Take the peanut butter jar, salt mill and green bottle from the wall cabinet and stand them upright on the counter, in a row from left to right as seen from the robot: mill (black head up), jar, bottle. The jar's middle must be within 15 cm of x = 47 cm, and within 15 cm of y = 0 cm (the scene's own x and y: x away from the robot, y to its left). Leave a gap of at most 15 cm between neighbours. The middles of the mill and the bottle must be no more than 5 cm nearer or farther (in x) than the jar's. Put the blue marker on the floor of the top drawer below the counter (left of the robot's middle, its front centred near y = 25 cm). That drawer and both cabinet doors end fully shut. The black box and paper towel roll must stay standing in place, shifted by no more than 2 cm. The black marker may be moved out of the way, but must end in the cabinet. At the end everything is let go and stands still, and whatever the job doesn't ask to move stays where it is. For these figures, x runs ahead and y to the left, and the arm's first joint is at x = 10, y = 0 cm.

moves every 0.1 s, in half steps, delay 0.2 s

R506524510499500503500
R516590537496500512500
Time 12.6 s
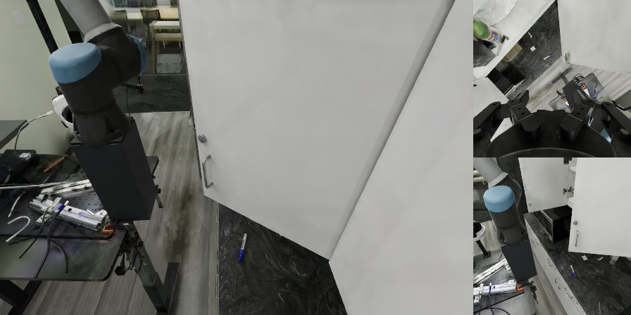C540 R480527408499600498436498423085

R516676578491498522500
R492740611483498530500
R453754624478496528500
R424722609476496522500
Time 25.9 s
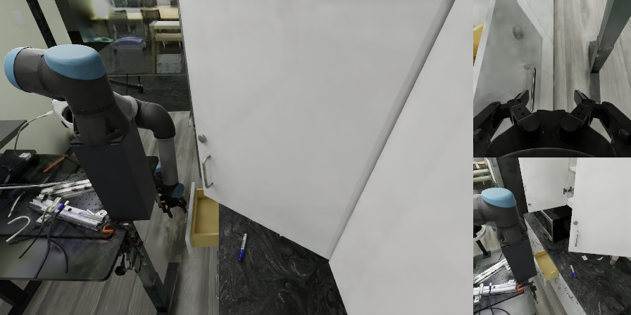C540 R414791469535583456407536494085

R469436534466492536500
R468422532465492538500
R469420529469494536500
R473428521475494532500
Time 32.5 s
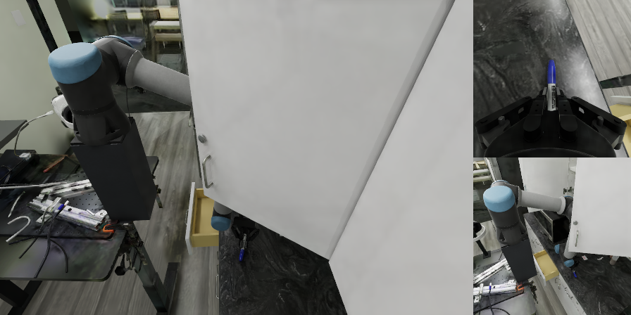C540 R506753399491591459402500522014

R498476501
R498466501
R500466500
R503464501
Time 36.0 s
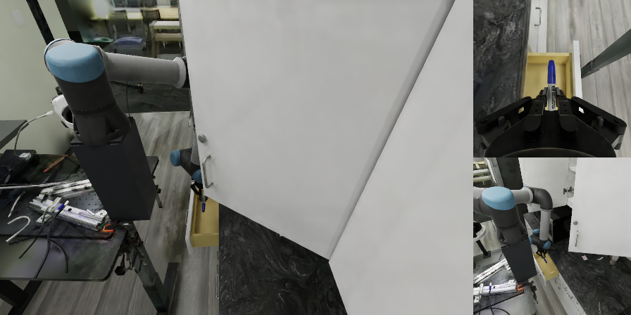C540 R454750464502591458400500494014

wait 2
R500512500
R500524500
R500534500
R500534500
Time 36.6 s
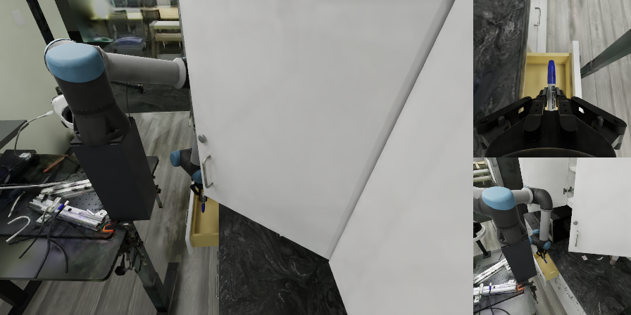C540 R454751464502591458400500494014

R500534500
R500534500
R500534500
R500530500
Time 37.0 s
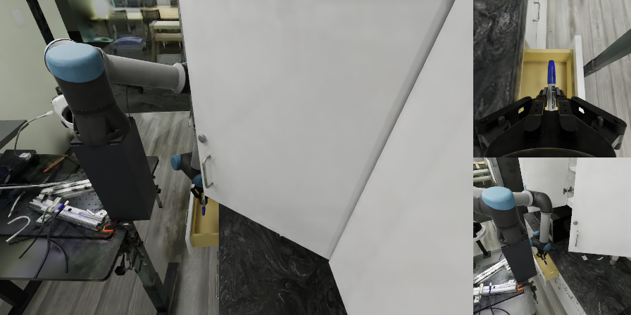C540 R454757464502591458400500494014

R500530500
R500530500
R500534500
R500534500
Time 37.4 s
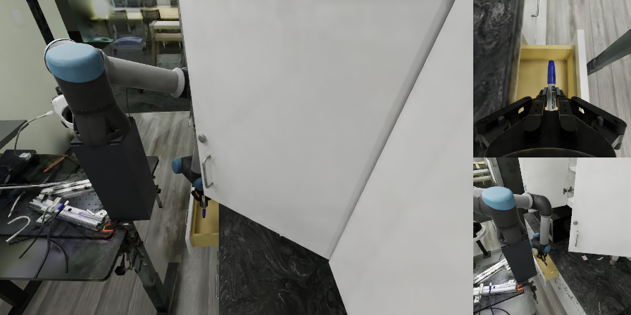C540 R454762464502591458400500494014

R500534500
R500534500
R500534500
R500528500
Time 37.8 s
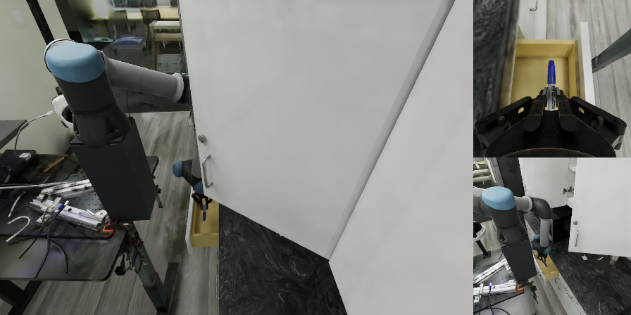C540 R454768464502591458400500494014

R500528500
R500530500
R500534500
R500534500
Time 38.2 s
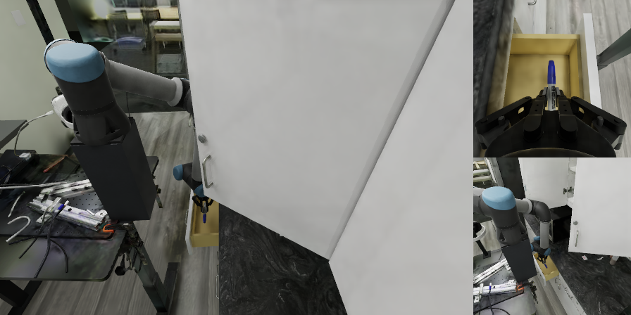C540 R454774464502591458400500494014

R500534500
R500534500
R500534500
R501528502
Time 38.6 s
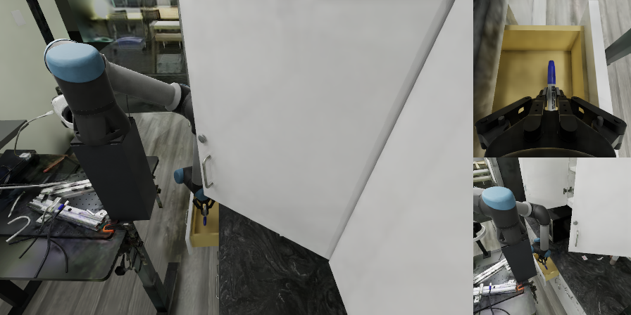C540 R454780464502591458400500494014

R501528502
R500528500
R500532500
R500526500
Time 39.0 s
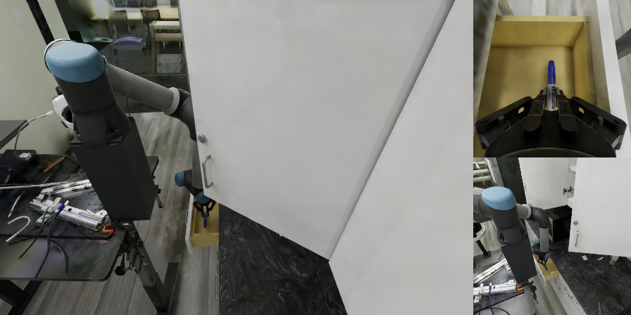C540 R454785464502591458400500494014

R500522500
R500518500
R500518500
R501510502
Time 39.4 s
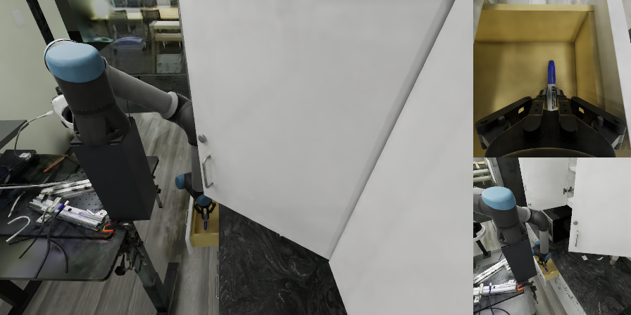C540 R454790464502591458400500494014

R500504500
R501500502500500500517
R501500502502500499517
R501498502500500500517
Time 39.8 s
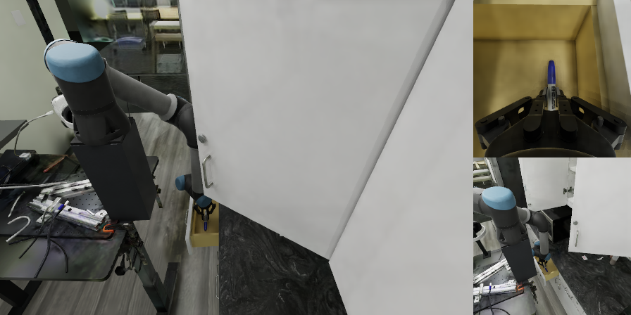C540 R454791464502591458400500494014

R500498500500500500507
R501486502
R504476502
R502468503
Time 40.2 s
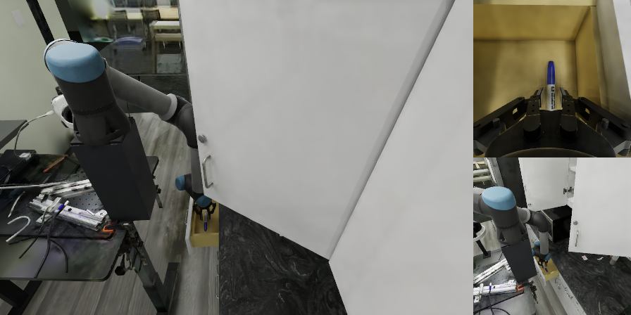C540 R454791464502591458400499494031

R503468505
R504466507
R506464510
R506462510
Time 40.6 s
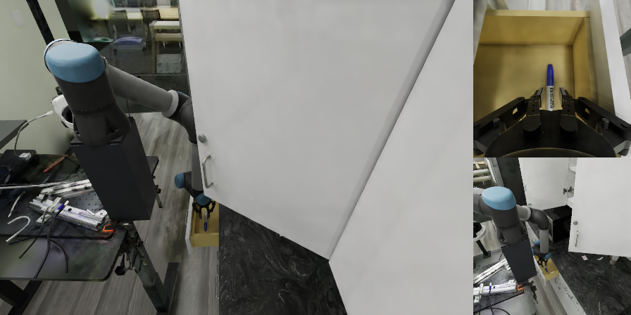C540 R453787463502590457400499494031

R505462511
R505462511
R505464511
R506472510
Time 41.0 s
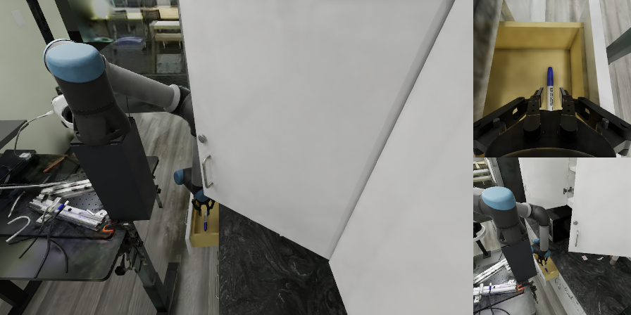C540 R453781464502590457400499494031

R500472512502500499469
R498472515502500499469
R493466519502500499472
R496472517501500497488
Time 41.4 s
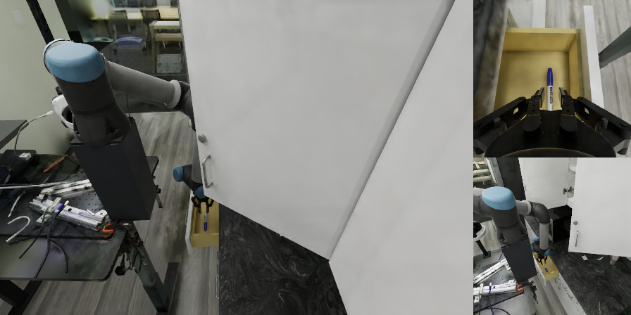C540 R452776465502590457400499494021

R499482513
R504492510
R506496506
R506496506
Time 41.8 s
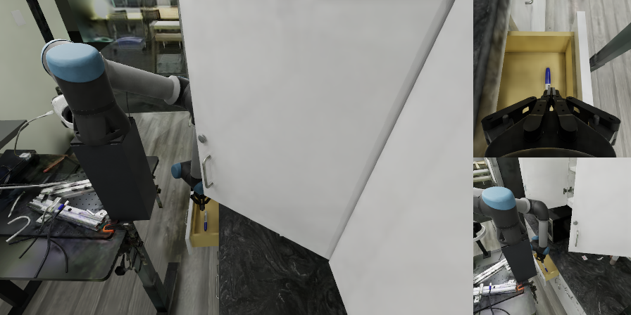C540 R451772466502590457400500494001

R506496506
R505496504
R504498502
hold
hold
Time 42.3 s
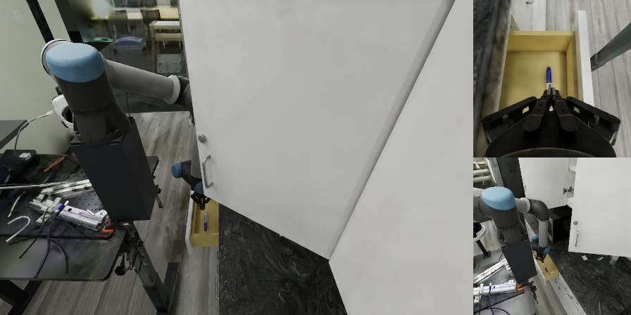C540 R451772467503591458400500494001

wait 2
R493494507506490506499
R485488517509482511499
R479486520511476514499
R481486522510476512499
R479486520512474511499
R478486521512474511499
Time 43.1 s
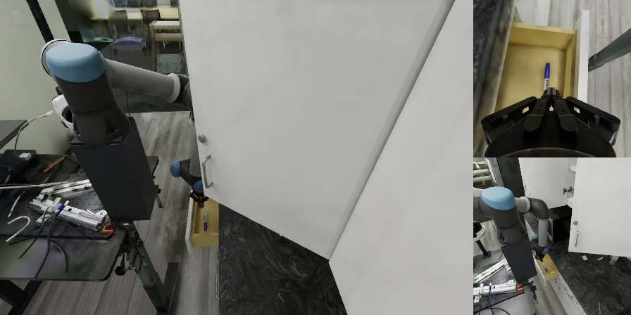C540 R449770470501593462401495484001

R478486521513474513499
R478486521513474513499
R478486521513476513499
R478488521513476513499
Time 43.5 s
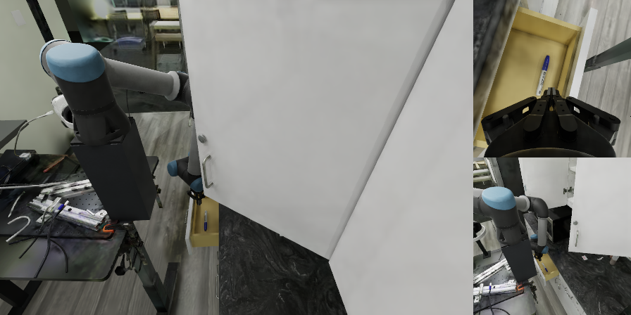C540 R445767473500595470406489467001

R476488522513474513499
R478488521513474513499
R475490520515474512499
R475492520515476512499
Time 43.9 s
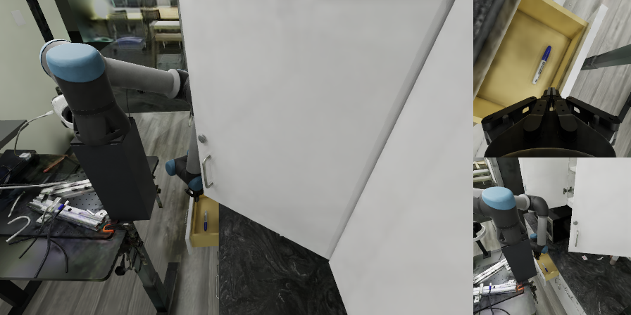C540 R441765477496597477413485452001

R474494519516476511499
R474496519516476511499
R471498518518476510499
R467500516516476511499
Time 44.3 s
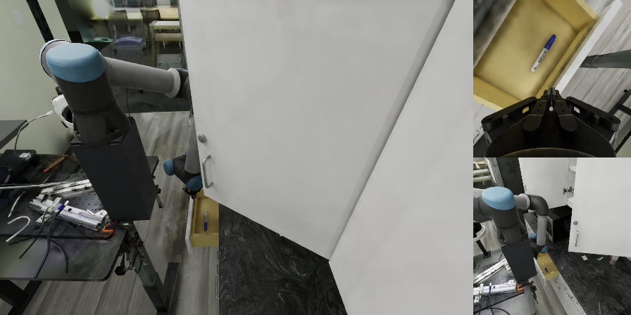C540 R437764481492599485423485438001

R465504512516478511499
R464506511517478513499
R465508508518480510499
R465508508518478510499
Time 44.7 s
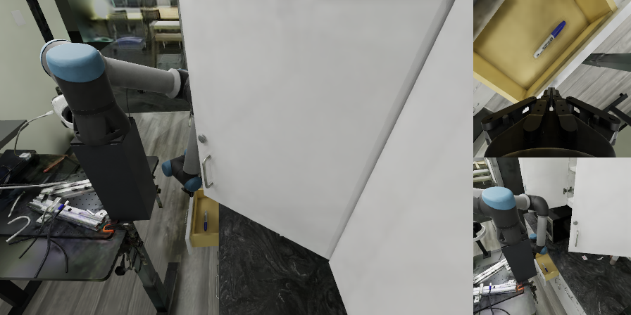C540 R433763485488599495434488426001

R463510509518478510499
R463510509518478510499
R468514509516480507499
R472518508513478501499
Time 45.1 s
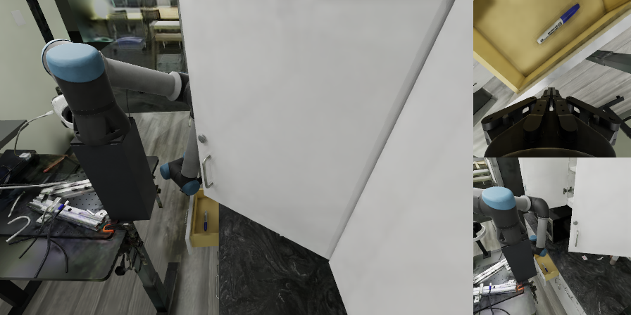C540 R428764487482598504445494417001

R483526503506480494499
R493532500500482488499
R505534497494486483499
R507532496493488481499
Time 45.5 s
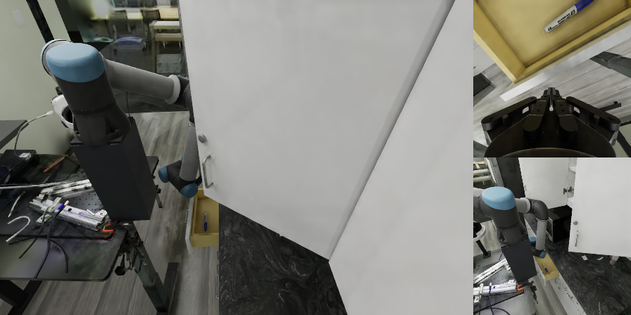C540 R425767490482598509456500410001

R513526494492490479499
R516524495491492482499
R523518495491492482499
R527514497492492484499
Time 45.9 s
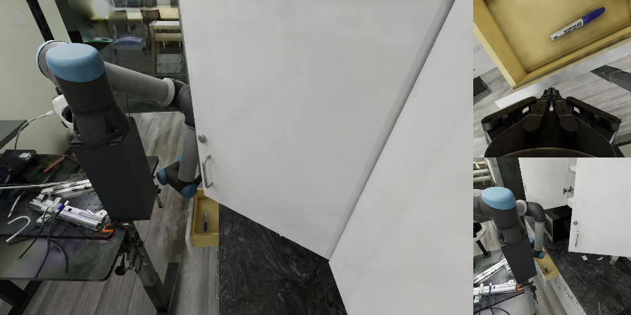C540 R428772490493600504463501407001

R528512496494492483499
R529512498494492483499
R526510496495492484499
R526510496496492486499
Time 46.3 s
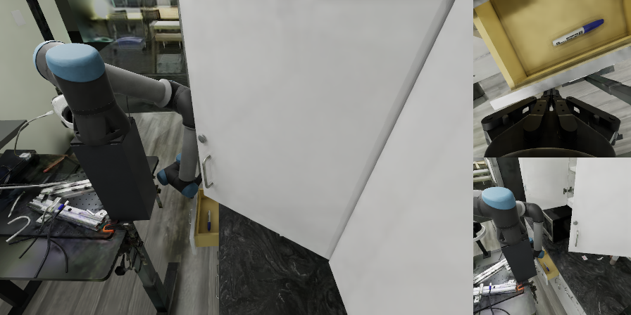C540 R433773490504600499468500405001

R526510496496492486499
R528512496495492484499
R529512498495492484499
R527510497496492486499
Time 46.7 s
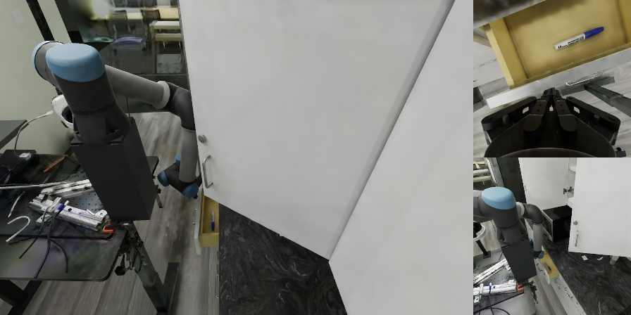C540 R439775490514599497472501404001

R527510497496492486499
R526510496496492486499
R528512496496490486499
R528512496497490488499
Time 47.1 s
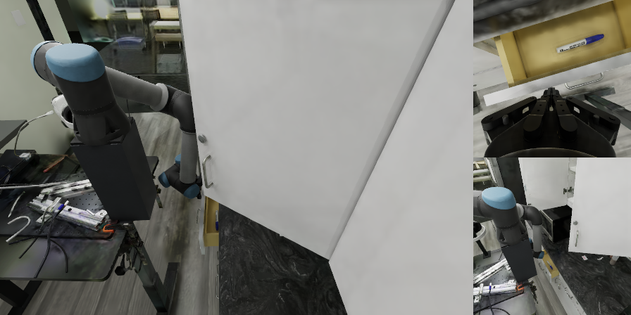C540 R445776491523597495477501403001

R528512496497490488499
R526512496497492488499
R526510496497492488499
R526510496497492488499
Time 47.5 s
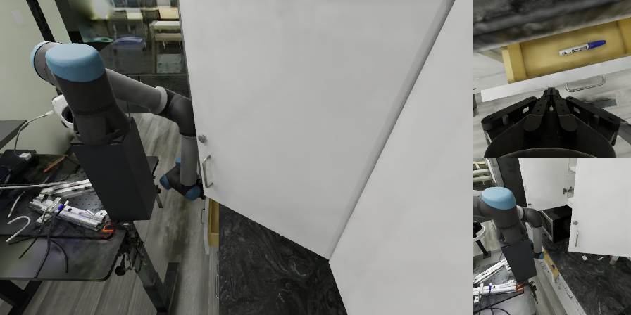C540 R450777491531595495483501401001

R528512496499490487499
R530512495499490487499
R527512495497492488499
R525510494497492488499
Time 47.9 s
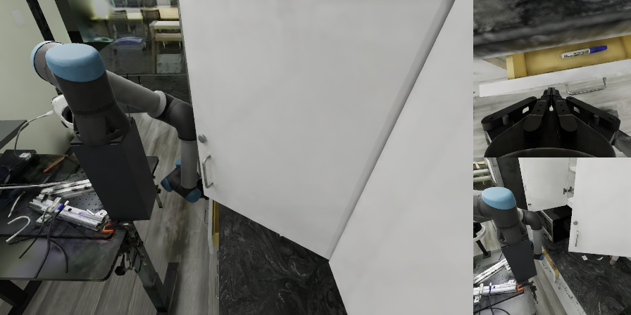C540 R456779492539592496489501401001

R520510494498492489499
R520510494500490488499
R517510494499492491499
R516510495499492491499
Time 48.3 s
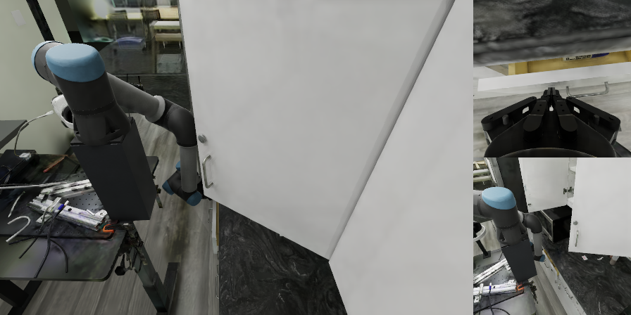C540 R461780492546589498494500400001

R513508494498494494499
R513508494500494493499
R510506494498494494499
R505506492500496496499
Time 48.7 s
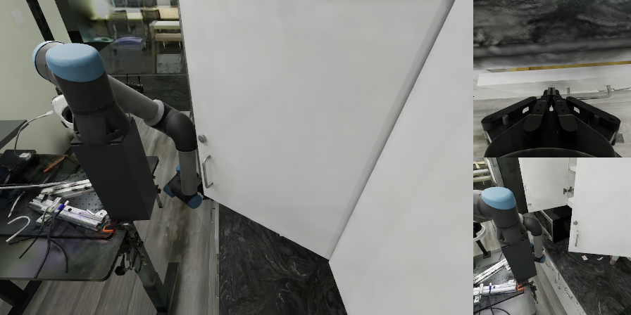C540 R464781492550587500498501400001

R505506492498496497499
R506506494500498496499
R506506494500496496499
R504506495500496496499
